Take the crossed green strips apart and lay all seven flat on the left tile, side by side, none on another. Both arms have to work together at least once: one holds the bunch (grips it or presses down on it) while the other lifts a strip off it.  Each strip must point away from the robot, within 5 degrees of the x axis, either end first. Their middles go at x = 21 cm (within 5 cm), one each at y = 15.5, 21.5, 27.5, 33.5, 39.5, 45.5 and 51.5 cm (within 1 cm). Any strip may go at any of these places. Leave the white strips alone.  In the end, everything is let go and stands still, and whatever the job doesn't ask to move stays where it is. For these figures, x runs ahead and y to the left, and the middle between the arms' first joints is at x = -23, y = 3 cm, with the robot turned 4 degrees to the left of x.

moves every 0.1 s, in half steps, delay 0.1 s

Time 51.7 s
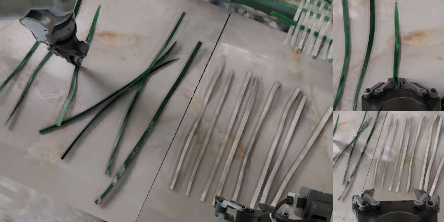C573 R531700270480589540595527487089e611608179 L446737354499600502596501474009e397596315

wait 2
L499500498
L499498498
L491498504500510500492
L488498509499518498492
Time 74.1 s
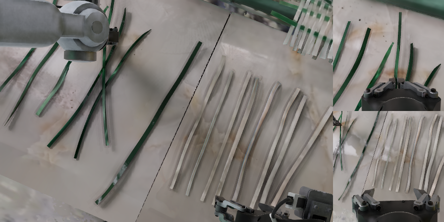C573 R531700270480589540595527487089e611608179 L463735372501592540600501494006e400605316

L542496452500522500495
L547496444499532498495e492504496
L534496459499522498495e490506495
L530498461499520498495
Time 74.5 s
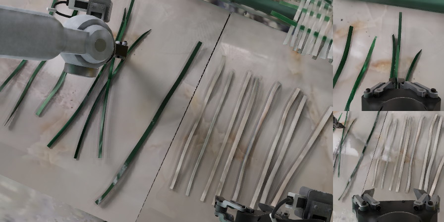C573 R531700270480589540595527487089e611608179 L470734363508592539598501478006e400604316

L541496457500530500495
L545496444498534501495
L540494453500528500495
L533494462499520498495e497506497
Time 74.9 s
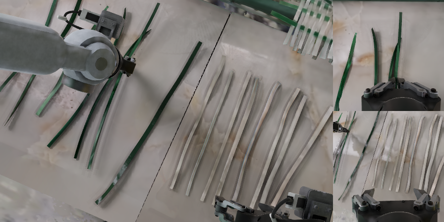C573 R531700270480589540595527487089e611608179 L477734354515592537592501460006e400604316

L527496470499514498495e497512497
L523498476499508498495
L518498480
L517496483500504500495
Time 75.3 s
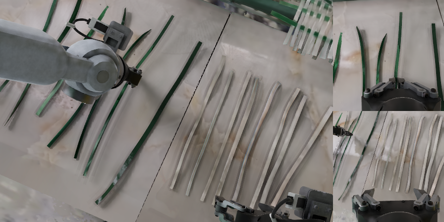C573 R531700270480589540595527487089e611608179 L482735349518592535588501452006e400605316

L517496487
L512496493
L509500496
L507506497
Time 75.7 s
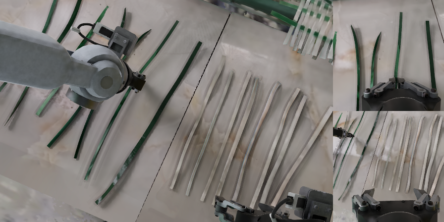C573 R531700270480589540595527487089e611608179 L484735346519592535587501451006e401606317

L507508497
L505506502
L503502503
L503500503
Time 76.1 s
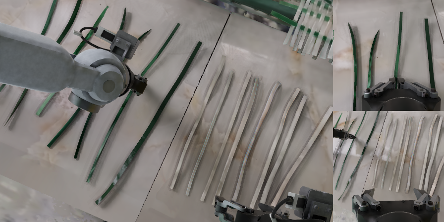C573 R531700270480589540595527487089e611608179 L484736345519592535587501450006e402607317

L503498503
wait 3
L503498501502502499514
L501498502500502500510
L500500500500500500508
hold
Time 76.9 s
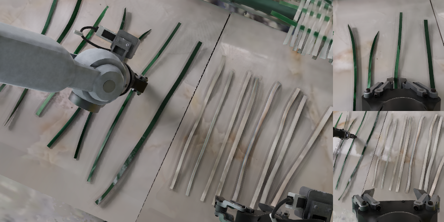C573 R531700270480589540595527487089e611608179 L485736346519592535587501450014e402606317

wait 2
L500480496
L500458496
L510450475489500506509
L518454452480500510509
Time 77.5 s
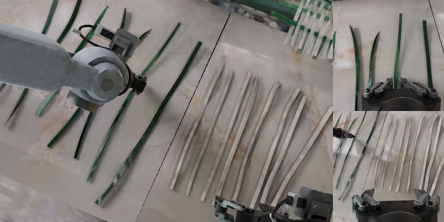C573 R531700270480589540595527487089e611608179 L484733344517593533587501451016e401605317

L525464459485502506507e510492503
L522480456484500508500e517504504
L518494440477498513500
L522494456482500509500
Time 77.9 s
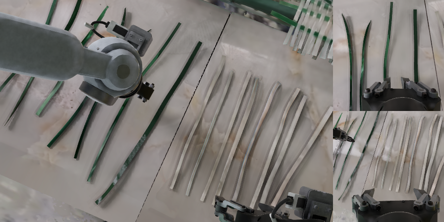C573 R531700270480589540595527487089e611608179 L487728332510598519587501451024e404603318

L515498471488500507500
L510502470488500509500
L512502470489500506500
L511502477493500505500e511520500
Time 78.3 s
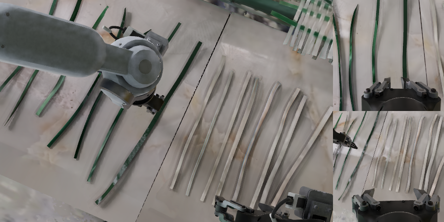C573 R531700270480589540595527487089e611608179 L489729323504600508587501451024e411604319

L505502485495498504500e504522499
L510504486494498502500
L507502491
L505502492498500501500
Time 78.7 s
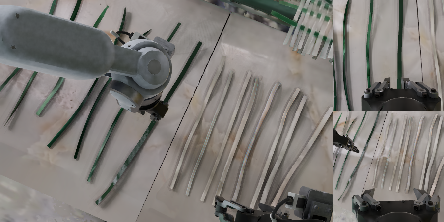C573 R531700270480589540595527487089e611608179 L490730319501600504587501451024e413607319

L505502492
L505502492496500501500
L505502492e499520496
L504500499e494522496
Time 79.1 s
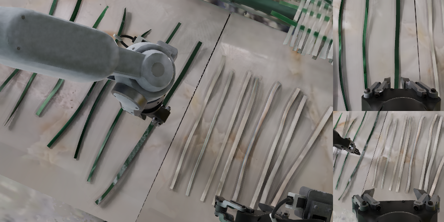C573 R531700270480589540595527487089e611608179 L491730317500600501587501451024e414608320

hold
L501498504
L501498504
L501498504
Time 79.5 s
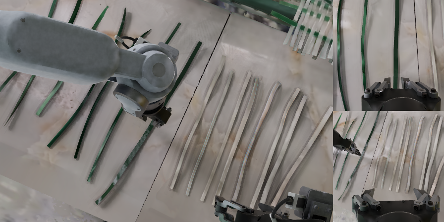C573 R531700270480589540595527487089e611608179 L491731316500600501587500451024e413610319

L501498504
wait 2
L501510502
L501518502
L501518497
L500516496
L501516497e499522496
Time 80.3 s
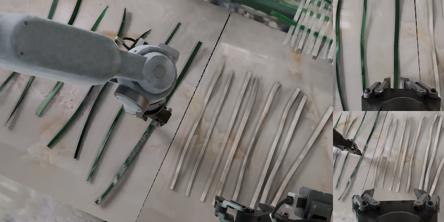C573 R531700270480589540595527487089e611608179 L492733317500600501587501451024e414612319

L499518498e498524494
L499514498
L500510500
L502508499
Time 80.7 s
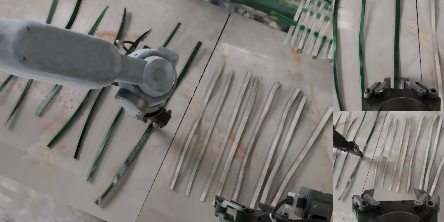C573 R531700270480589540595527487089e611608179 L491736317500600501587501451024e413615318

L502508499
L502506499500498500476
L501504497500498500476
L501504497498500501485
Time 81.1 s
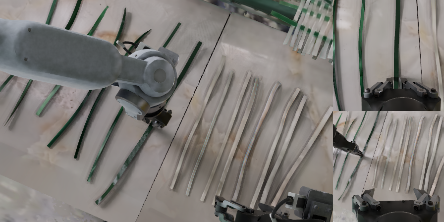C573 R531700270480589540595527487089e611608179 L492737317500600502588501452012e414615318

L501502497498500501492
L501502497500500500492
L499502498500500500492
hold
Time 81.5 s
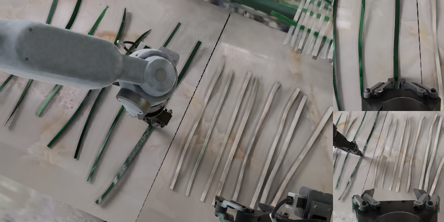C573 R531700270480589540595527487089e611608179 L492737317500600501588501452009e414615318

L499502496
L499502496
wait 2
L499500498
L499498498
L503498507500496500492
L506498515500494500492
L508498522500492500492
L507498525502494499492
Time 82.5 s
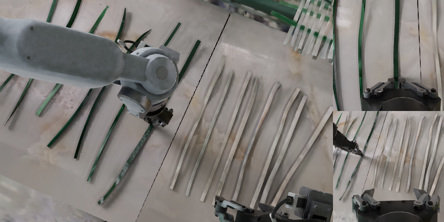C573 R531700270480589540595527487089e611608179 L492737317500600500589500454009e414616318

L504498522503496501492e497514497
L504498518501496502492e496516495
L508498516499494498492
L507498519501494497492
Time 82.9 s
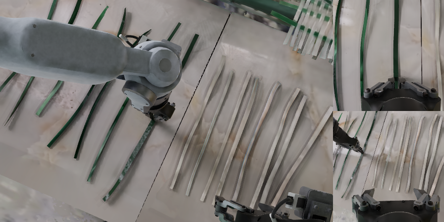C573 R531700270480589540595527487089e611608179 L493737320499600501590501456009e415617318

L504498516
L502498510
L503498507
L502498506
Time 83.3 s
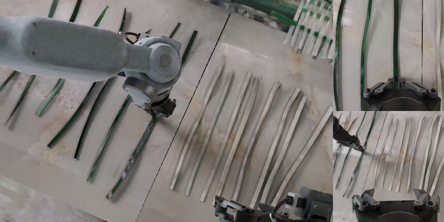C573 R531700270480589540595527487089e611608179 L494737322500600501591500458009e415618318

L502498506
L502498506
L501498504
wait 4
L500500500500500500514
L500500500500500500510
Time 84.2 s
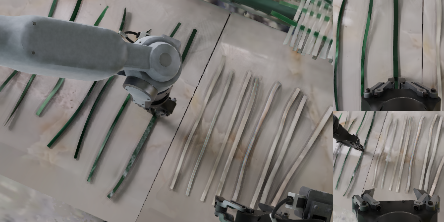C573 R531700270480589540595527487089e611608179 L494737322500600501591500458010e415618318

L500500500500500500508
hold
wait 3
L500476500
L500450500
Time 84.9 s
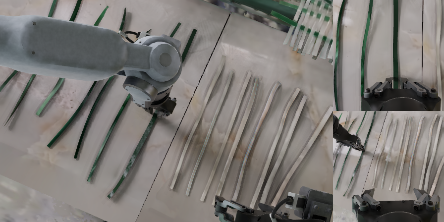C573 R531700270480589540595527487089e611608179 L494736322500600501591501458018e414617318

L484418502504500499540
L464402501506502498540e430466490
L450420497509502495540e413476479
L448446492510502492540
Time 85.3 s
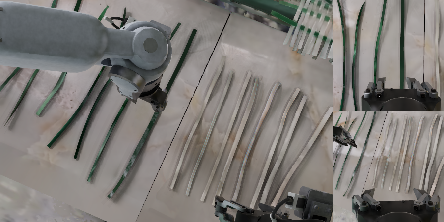C573 R531700270480589540595527487089e611608179 L488721324500600504591502459054e405611317

L441462490512502493529
L460474491509502495516
L457476488507504495500
L447470494512502493500
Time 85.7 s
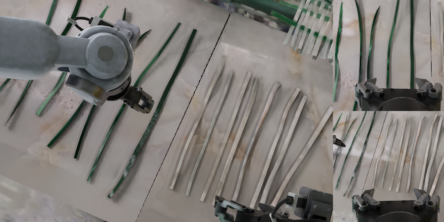C573 R531700270480589540595527487089e611608179 L478714323505599512591501458088e389608311

L434468495514502492500
L457478488507502495500
L460480490506502498500
L457476495509502496500
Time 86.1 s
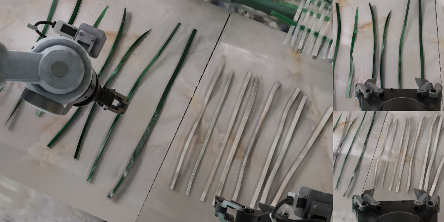C573 R531700270480589540595527487089e611608179 L467708323508598520591501458089e375604303

L454478492507502495500
L466482489505502496500
L473486495
L480490493504502499500
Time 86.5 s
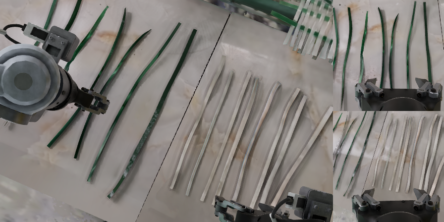C573 R531700270480589540595527487089e611608179 L459704323511596525591501458089e366602295

L484490497
L486494492
L488494496
L489494498501502497500
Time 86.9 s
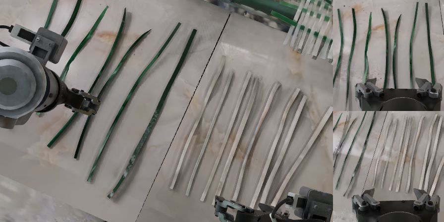C573 R531700270480589540595527487089e611608179 L455703323511596527590501457089e362601291

L490494497
L488494496
L494496496
hold
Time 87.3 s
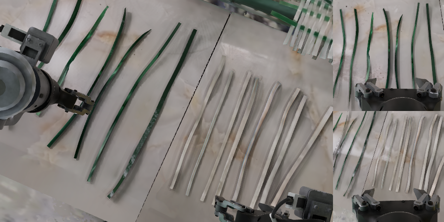C573 R531700270480589540595527487089e611608179 L453702323512595527590501457089e359600288

hold
hold
hold
hold
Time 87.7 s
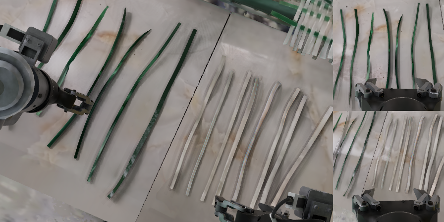C573 R531700270480589540595527487089e611608179 L453701323513595527590501457089e359600287

hold
hold
hold
hold
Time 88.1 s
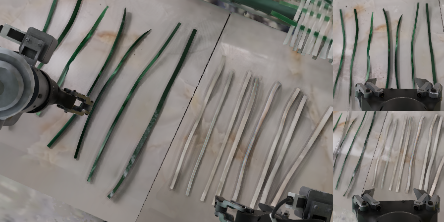C573 R531700270480589540595527487089e611608179 L453701323513595527590500457089e359600287

hold
hold
hold
hold
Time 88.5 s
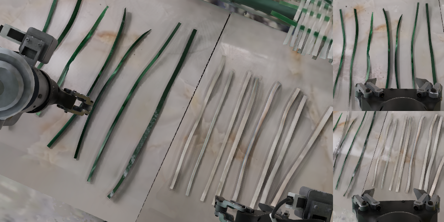C573 R531700270480589540595527487089e611608179 L453701323513595527590500457089e359600287

done
